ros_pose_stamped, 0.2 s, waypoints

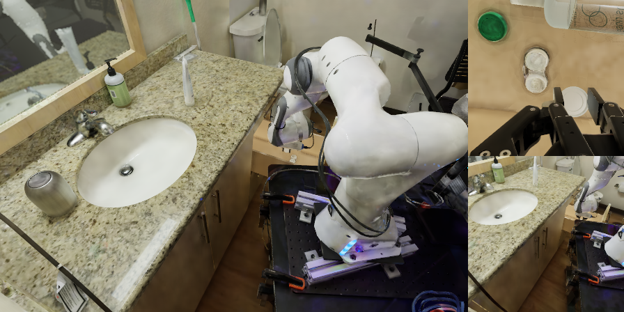R 613 50 -359, 18 -9 -98, 30 95 -3, 31. Camera -356 276 608, 68 4 -73, 6 -100 0
pose: {position: {x: 0.6128, y: 0.0501, z: -0.3595}, orientation: {x: 0.147, y: 0.984, z: -0.030, w: 0.095}}
gripper: {position: 0.0315}

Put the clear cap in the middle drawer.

pose: {position: {x: 0.6143, y: 0.0539, z: -0.3889}, orientation: {x: 0.170, y: 0.981, z: -0.017, w: 0.087}}
gripper: {position: 0.0009}
